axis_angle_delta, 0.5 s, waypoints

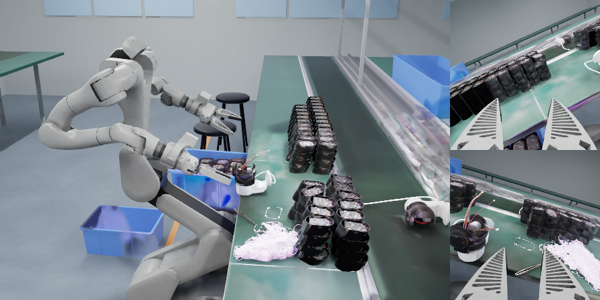R 380 -271 119, 92 0 -40, 11 -96 25, 71. L 365 261 153, 92 -11 -39, -25 -90 -35, 101. Camera 530 -1766 776, -10 93 -34, 99 10 0

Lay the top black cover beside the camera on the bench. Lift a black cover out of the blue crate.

right position: 14.8 -2.3 1.6; rotation: 0.93 -0.32 -0.15 13.6; gripper: 6.7
left position: -6.4 7.1 -7.6; rotation: 0.42 0.57 -0.71 40.4; gripper: 10.2
